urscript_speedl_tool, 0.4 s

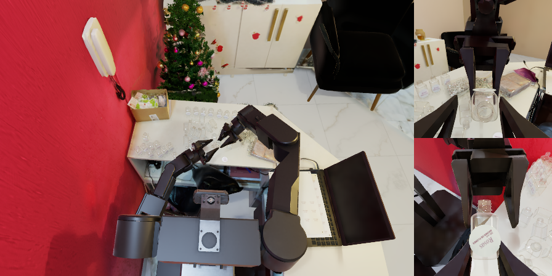R 73 1080 563, -70 53 -47, -55 1 83, 27. L 41 1067 550, 84 -3 55, 55 2 -84, 48. Camera 1211, 1 88 48, 100 -1 0

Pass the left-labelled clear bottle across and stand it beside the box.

speedl(in_tool([0.000, 0.000, 0.000, 0.00, 0.00, 0.00]), a=5) # right
rq_move(195) # right
speedl(in_tool([0.001, 0.000, 0.001, 0.00, -0.01, 0.01]), a=5) # left
rq_move(162) # left
